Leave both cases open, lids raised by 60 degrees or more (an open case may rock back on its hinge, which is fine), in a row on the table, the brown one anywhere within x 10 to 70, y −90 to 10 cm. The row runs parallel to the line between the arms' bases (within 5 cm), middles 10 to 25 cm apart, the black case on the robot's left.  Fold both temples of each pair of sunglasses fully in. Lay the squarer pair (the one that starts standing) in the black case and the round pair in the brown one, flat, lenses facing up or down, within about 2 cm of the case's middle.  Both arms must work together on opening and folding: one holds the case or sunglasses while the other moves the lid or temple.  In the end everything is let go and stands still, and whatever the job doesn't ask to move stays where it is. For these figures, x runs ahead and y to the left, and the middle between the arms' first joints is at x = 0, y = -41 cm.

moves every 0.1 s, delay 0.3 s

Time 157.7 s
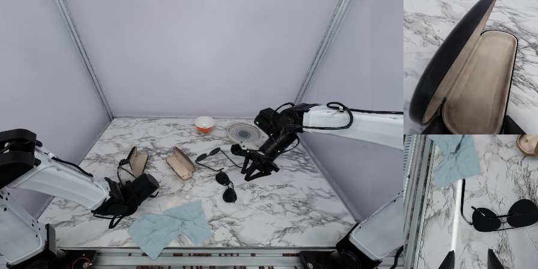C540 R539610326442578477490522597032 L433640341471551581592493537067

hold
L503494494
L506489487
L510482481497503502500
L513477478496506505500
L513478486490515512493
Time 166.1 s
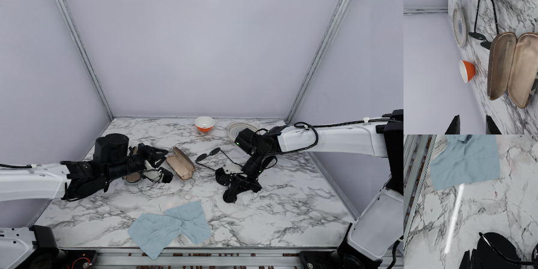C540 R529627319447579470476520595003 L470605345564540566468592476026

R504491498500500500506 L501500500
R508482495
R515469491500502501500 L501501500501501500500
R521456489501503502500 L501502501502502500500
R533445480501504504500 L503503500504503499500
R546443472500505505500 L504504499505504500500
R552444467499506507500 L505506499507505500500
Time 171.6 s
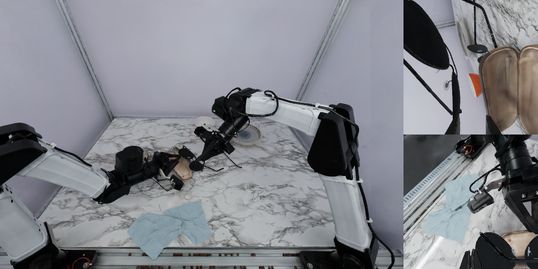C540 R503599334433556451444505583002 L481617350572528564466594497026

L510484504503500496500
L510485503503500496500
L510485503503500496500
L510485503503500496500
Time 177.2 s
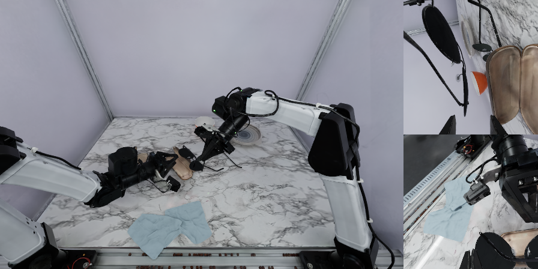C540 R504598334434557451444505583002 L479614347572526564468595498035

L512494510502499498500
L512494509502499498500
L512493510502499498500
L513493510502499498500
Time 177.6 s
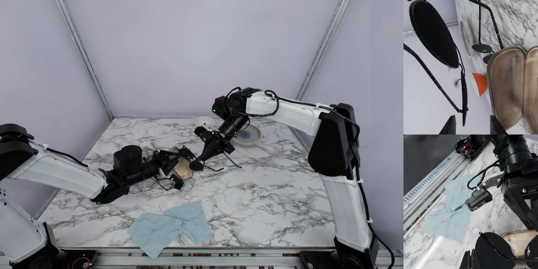C540 R504598334434557451444505583002 L481615349572527564467594498035

L511494508502499498500
L509495506502499498500
L508495505502499498500
L507494505502499498500
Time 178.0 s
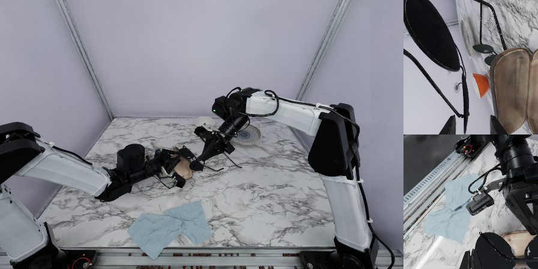C540 R504598334434557451444505583002 L482614351572526564468595498035

L508493505502499498500
L507492505503499497500
L507492504502499498500
L504495501
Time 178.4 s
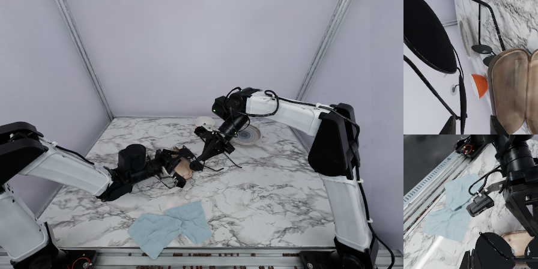C540 R504598334434557451444505583002 L483615351572527564467594497035

L502497500
hold
hold
hold
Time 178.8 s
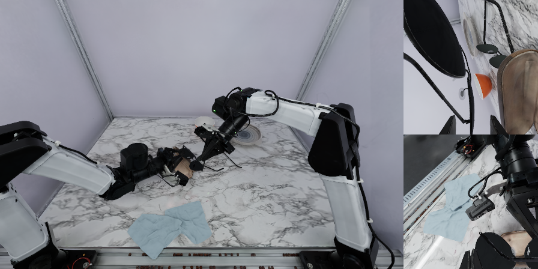C540 R504598334434557451444505583002 L484613352572524565469595499035

L500500500500500499495
L500500500500500499495
L500500500500500499493
L500500500500500500493
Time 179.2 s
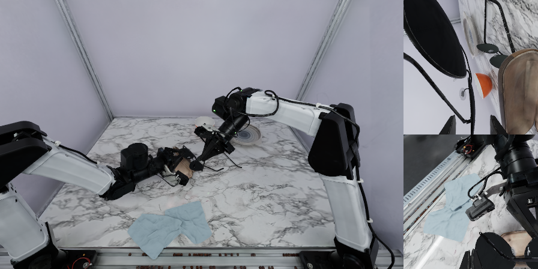C540 R504598334434557451444505583002 L484613353571524566468595499034

L500501500500500500493
L500501500500500500493
L500501500500500500493
L500502499499500500493
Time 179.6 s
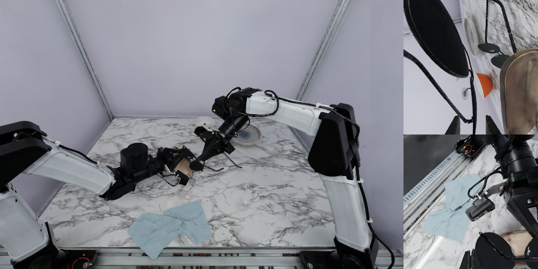C540 R504598334434557451444505583002 L484613353572524566469595499025

L500502499499500500493
L500502500499500501493
L500502500500500501494
L500502500500500501495
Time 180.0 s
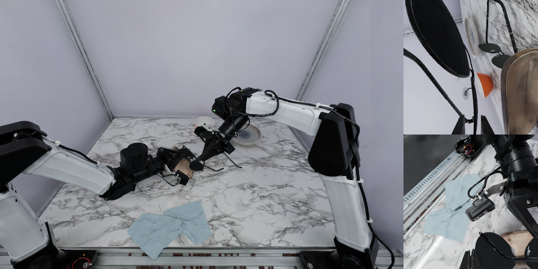C540 R504598334434557451444505583002 L484613353572523566470595500015

L500502499500500501495
L500501499500500501495
L500501499
hold
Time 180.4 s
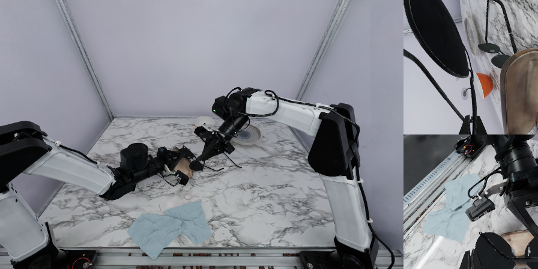C540 R504598334434557451444505583002 L484613353572523566470595499005

hold
L499501500500500500506
hold
L499501500
hold
hold
hold
L500500500
L499500500
L499501500
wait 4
R500500500500499500516
R500500500500499500516
R500500500500500500512
hold
hold
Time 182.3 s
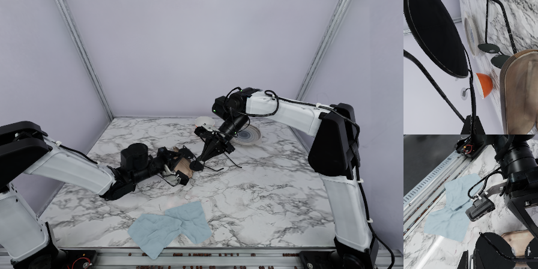C540 R504598334434557451444506583011 L485613353571524566469595499003

hold
R499499504499506501507
R499497507498513502507
R498494513494525506519
R495486519493534510515
R490480526492536515521
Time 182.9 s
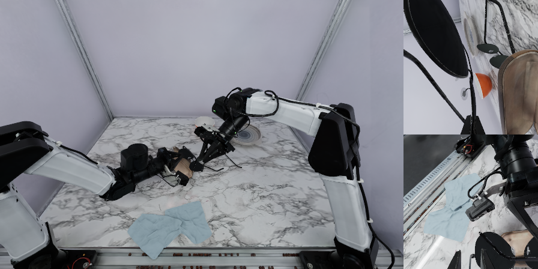C540 R504599334433557452445506583022 L484614353571524566469595499003

R485475535492534519512
R479482544493525518522
R476491547494517514515
R474499546497510510515
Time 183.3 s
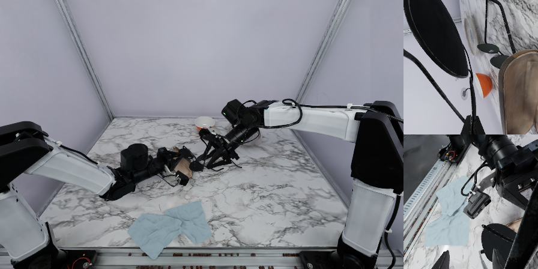C540 R506600333421552467469512594046 L484613353571524566469595499003

R474511542497506506506
R475518539499503504500
R476521535500502503500
R478521529501502503500
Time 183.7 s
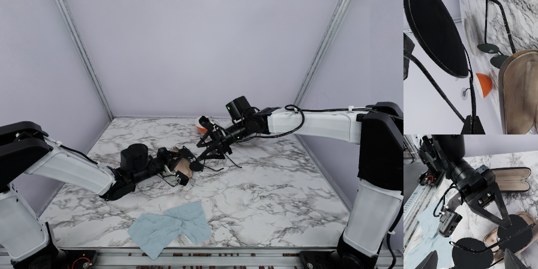C540 R500598344411541479484515598067 L484613353571524566469595499003

R479521523501502503500
R483518516501502503500
R486513512501501503500
R490507511502502503500
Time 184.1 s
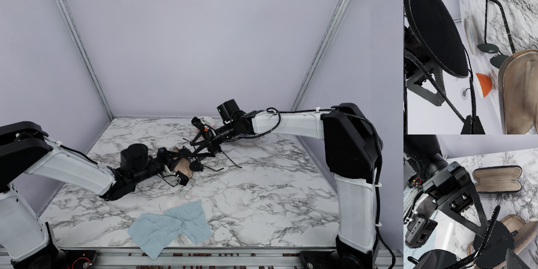C540 R494605352411540480485516598069 L484613353571524566469595499003

R492503509502501502500
R493502508
R493503507
R494504506
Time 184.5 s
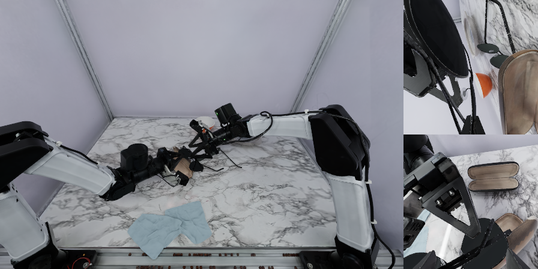C540 R492609354410540481486516598069 L484613353571524566469595499003

R494506505
R495505505
R496502503
R497499502
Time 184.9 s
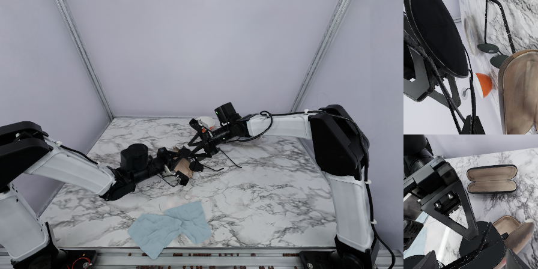C540 R492608355410539481486515598069 L484613353571524566469595499003

R498497501
R499498500
hold
hold
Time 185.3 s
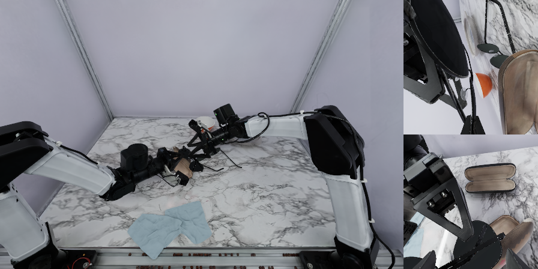C540 R491610356410539481486515598069 L484613353571524566469595499003

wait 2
R508495505
R516490510
R530488518505502496496
R541488524510503493500
R556497532519503484493 L494492499499500501500
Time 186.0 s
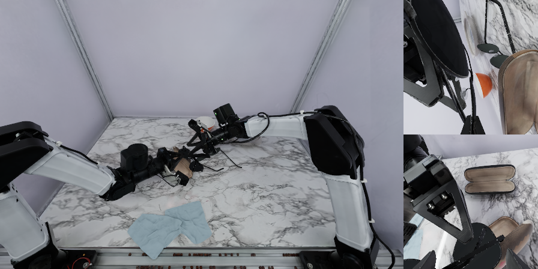C540 R490609356410539481486515598069 L484613353571524566469595499003

R563502535528502475493 L488484499499499502500
R566504533533496468493 L472476498497497504500
R568508530533491462493 L457472498496495505500
R568512526528486460493 L448494497493494508500
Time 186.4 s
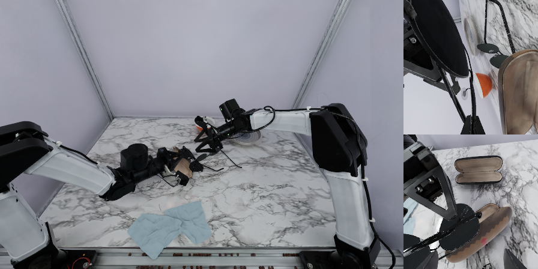C540 R499609364413547488491508599063 L484613352571524566469595499003

R569521524523483458493 L448519496491494510500
R560533515513484462493 L456554494488495511500
R552538505504486467493 L461573493487496511500
R538530495499490477493 L472562494491498507500
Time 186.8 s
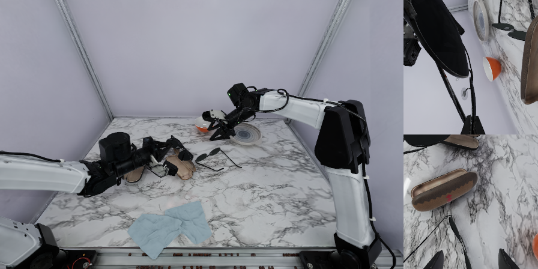C540 R513605376429571506484475596053 L472600353567521571470595499003

R527518492498493486493 L483542498495499503500
R520510492497496492493 L495514501
R516506494497497495493 L501498503503502498500
R514505495497498496493 L502495502503502498500
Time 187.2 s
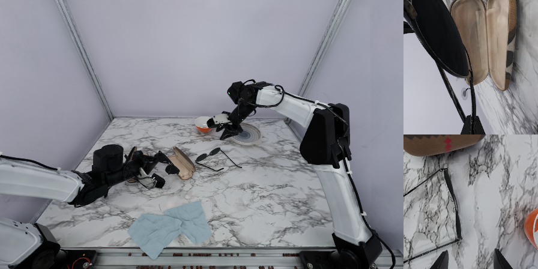C540 R523612380450586508467472590043 L459620351559539571460590484003

R513504497497499497493 L500498501
R511503498498500498494
R507502499 L500502499
R503502499 L500503499
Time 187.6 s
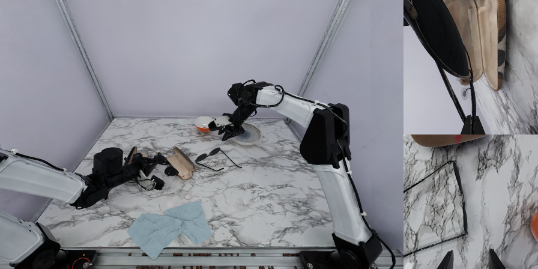C540 R526613379453588505463475589033 L459621351559537572461591486003

R500501498 L500503499
R499501498 L500504499
R499501498 L499503499
R499501498
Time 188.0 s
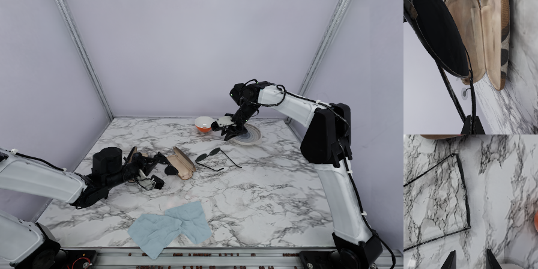C540 R528613379454589505463476590029 L459621351560536572461591487003

R499501498
R499501498
hold
hold
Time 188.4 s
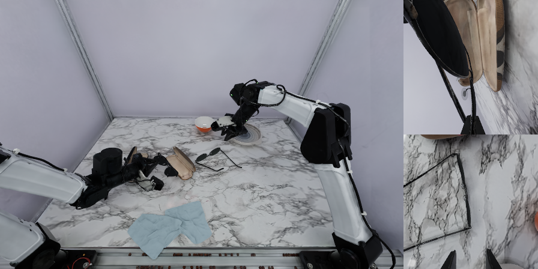C540 R528613379454589504463476590029 L459622351560537571461591486003

R499498501
R499498501
R499498501
R499498501
R499498501
R499497501
R499498501
R500498501
R500498501
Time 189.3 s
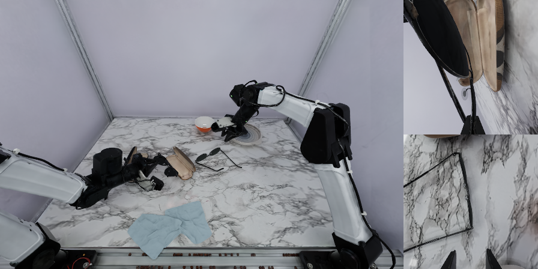C540 R528614379455589504462477590029 L459622351560537571461591486003

R500498500
R499498500 L505504506
L509509512
R500498500 L516516520500500499500
L521513526
L521502524504501496500
L520496522505501496500
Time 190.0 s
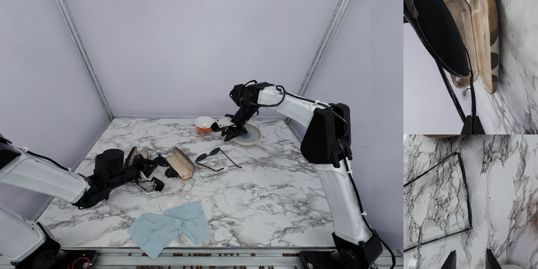C540 R528614379455589504462477590029 L459626352559539570459590484003

L518494519504501496500
L517495516503501496500
L516498514502501497500
L514499511502501497500
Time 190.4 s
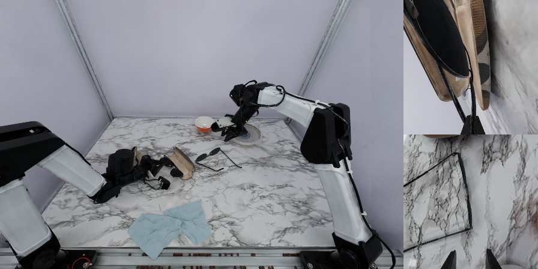C540 R528614379455589504462477590029 L463631358559540570459590483003

L514499511502501497500
L513497510
L513496509
L513496509
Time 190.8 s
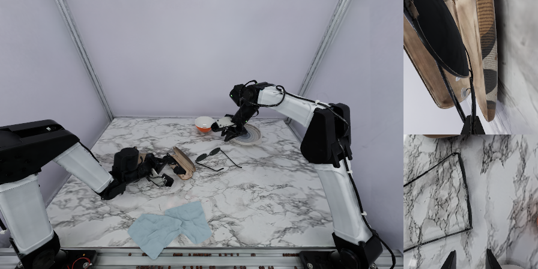C540 R528614379455589504462477590029 L465633361560539570460590484003

L514497509
L513499508
L512497506
L510495504
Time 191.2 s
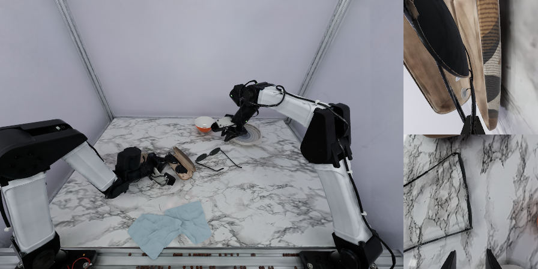C540 R528614379455589504462477590029 L467634363560538571460591485003

L510494503
L509494502
L509494502
L508495502
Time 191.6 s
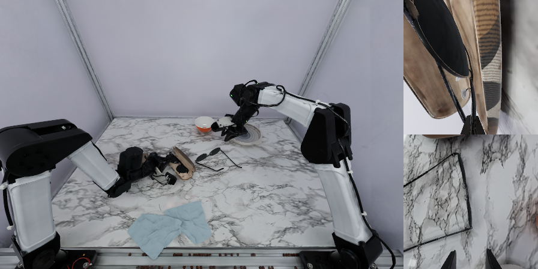C540 R528614379455589504462477590029 L467635364560538571460591485003

L504498502
hold
L499502501
hold
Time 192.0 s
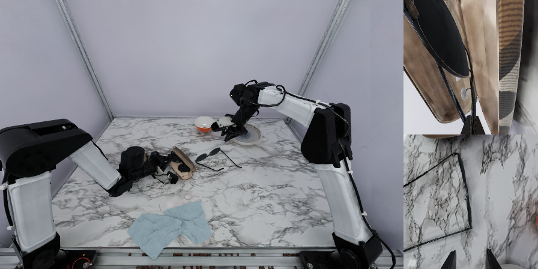C540 R528614379454589504462476590029 L470633365561536570462591487003

hold
L499501500499499501514
L499500500499500501511
L499501499499500501507
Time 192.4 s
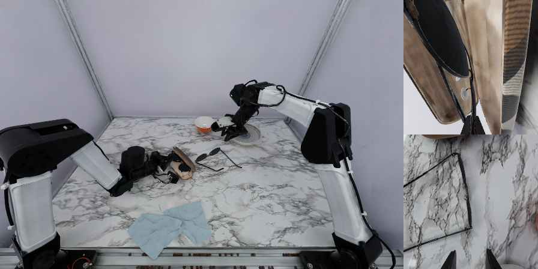C540 R528614379454589504463476590029 L470633365562536570462592486003

hold
L504500493
L508499487
L512498482
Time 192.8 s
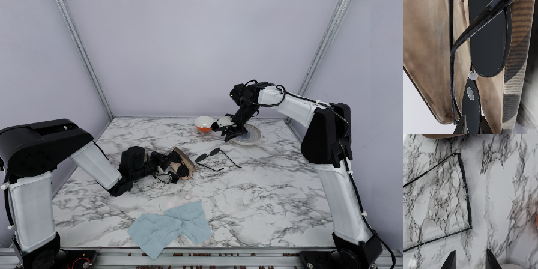C540 R528614379454589504463477590029 L470633365561536571462592486014

L512497479
L505496485
L498496491
L490493490
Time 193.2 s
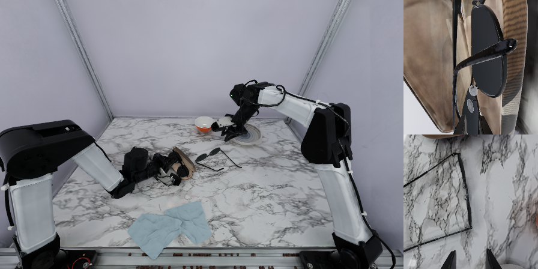C540 R528614379454589504463477590029 L473634362562537570461591486014

L484490485
L478482478499498499500
L475475475497497497500
L469460472491494494500
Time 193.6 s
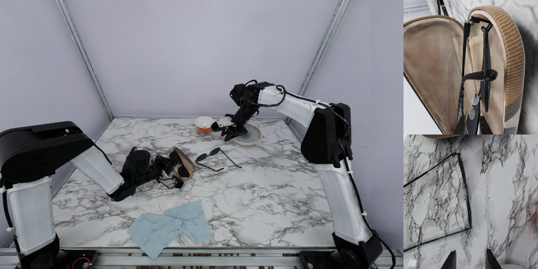C540 R528614379454589504463477590029 L475633359562537570461591486014

L464451469485491491500
L458445465478487488500
L452451462471484487500
L447472463461481487500
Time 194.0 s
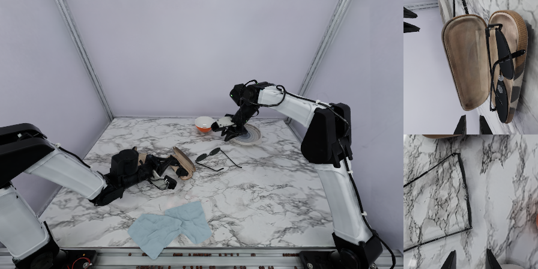C540 R528614379454589504463477590029 L469621352562534571467593485014

L448484467454478486500
L452496472452476484495
L456506474451474482495
L462517479453472481500
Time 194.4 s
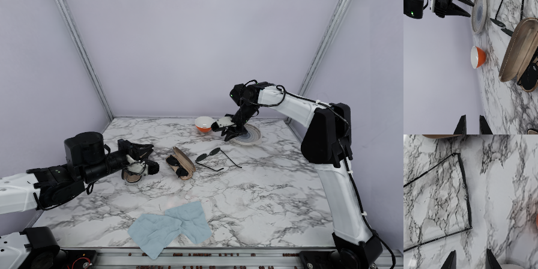C540 R528614379454589504463477590029 L458593343560530574491595470014

L466519483455471479500
L471518491459469478500
L473515498462467477500
L479515506465465476500
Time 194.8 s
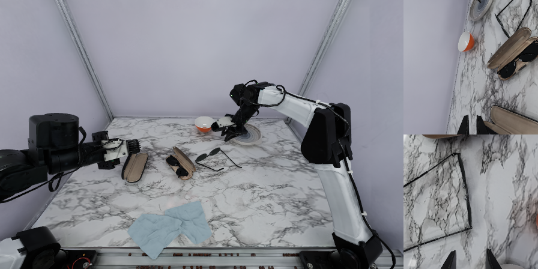C540 R528614379454589504463477590029 L447586338552546572519576438009

L483516512467464475500
L487519519470464476500
L489518524472463476500
L492514523479469481495
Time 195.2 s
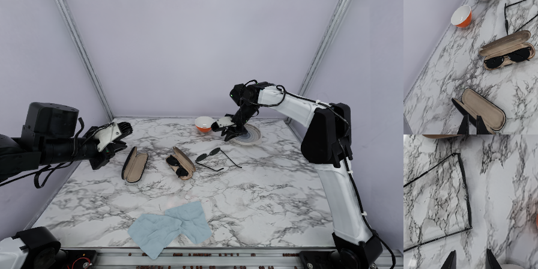C540 R528614379454589504463477590029 L440588339542560568554544428009

L494511519484476485495
L495506510491485490495
L495502505495491494500
L496501501497495497500
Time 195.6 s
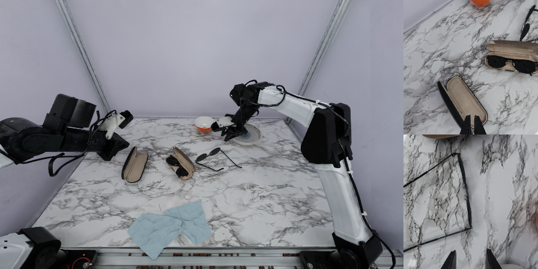C540 R528614379454589504463477590029 L438593346533570563581513443002

L497500501498497499500
L497500501499498500506
L497501501
L497502500
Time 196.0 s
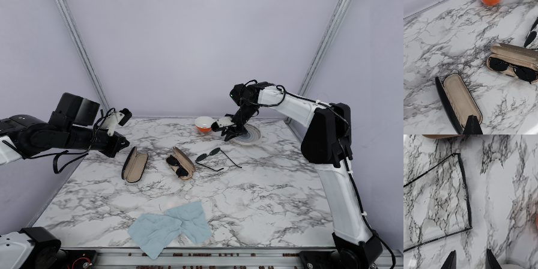C540 R528614379454589504463477590029 L437594348532571563587505450000

L497502500
L498502500
L498501500
hold
